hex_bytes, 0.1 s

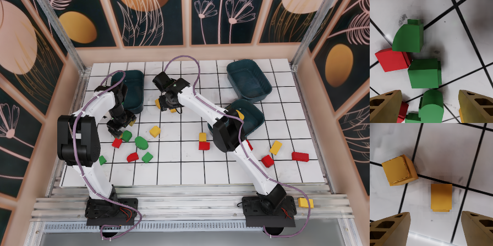R -85 891 609, -14 91 38, 96 3 28, 53. L -284 890 478, 0 100 -6, 55 5 84, 60. Camera 956, -2 87 50, 100 2 0

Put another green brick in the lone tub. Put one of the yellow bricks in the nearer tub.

8008018057F27FB7FA6E78008008008008008005E6
